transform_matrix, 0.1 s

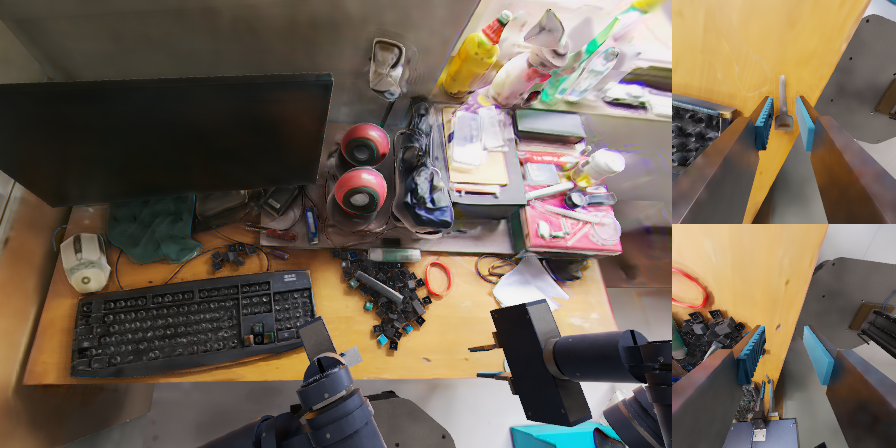R 331 -148 101, -2 20 -98, -100 -9 0, 36. L 357 105 10, 3 -14 -99, -95 -30 1, 22. Camera 386 182 735, 32 -15 -93, -12 -99 12
right matrix: 0.090 -0.996 -0.019 0.331 -0.976 -0.092 0.195 -0.148 -0.196 0.001 -0.981 0.101; gripper: 0.036
left matrix: 0.296 -0.955 0.034 0.357 -0.945 -0.297 -0.135 0.105 0.139 0.008 -0.990 0.010; gripper: 0.022

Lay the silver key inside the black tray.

left matrix: 0.286 -0.957 0.043 0.359 -0.947 -0.289 -0.137 0.104 0.144 -0.001 -0.990 0.008; gripper: 0.021
